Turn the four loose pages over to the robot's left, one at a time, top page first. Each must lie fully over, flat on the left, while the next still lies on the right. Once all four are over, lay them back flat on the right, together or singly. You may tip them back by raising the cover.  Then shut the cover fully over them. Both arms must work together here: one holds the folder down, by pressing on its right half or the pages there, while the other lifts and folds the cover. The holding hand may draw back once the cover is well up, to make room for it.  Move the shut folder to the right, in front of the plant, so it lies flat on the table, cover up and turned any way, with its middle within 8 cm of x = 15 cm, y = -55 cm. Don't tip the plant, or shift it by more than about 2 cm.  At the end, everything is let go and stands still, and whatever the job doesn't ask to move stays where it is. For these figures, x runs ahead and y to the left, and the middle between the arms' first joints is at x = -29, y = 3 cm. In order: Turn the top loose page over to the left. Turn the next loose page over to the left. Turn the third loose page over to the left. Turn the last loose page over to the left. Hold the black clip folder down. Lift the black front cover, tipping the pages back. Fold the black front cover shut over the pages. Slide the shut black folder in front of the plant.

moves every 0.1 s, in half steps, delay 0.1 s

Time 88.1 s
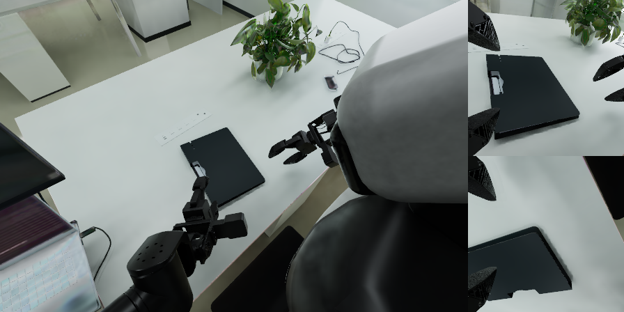C557 R542682366434574489427433488092e648586346 L481656327514556582526578442080e440575209

L442496484499492496500
L439492481497492494500
L419488481499490496500
L445492487500494497500
L446490486499492496500
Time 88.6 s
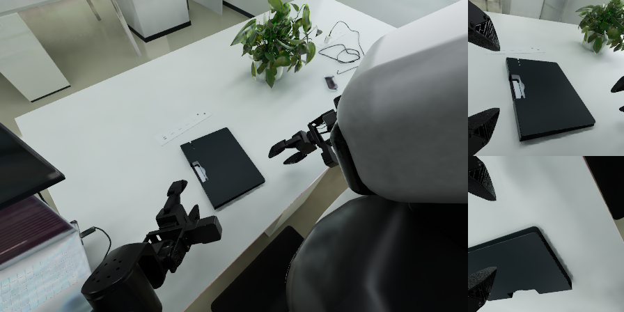C557 R542682366434574489427433488092e648586346 L467654323511556582532576444080e442570199

L441484483497492492500
L434484484497490494500
L441474486499492496500
L452464486500492494500
L453440487500494497500
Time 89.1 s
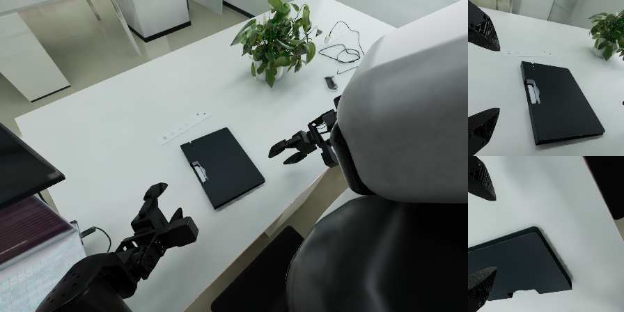C557 R542682366434574489427433488092e648586346 L454648319509556582540573445080e444567192

L468426487
L483444497
L494478503
hold
hold
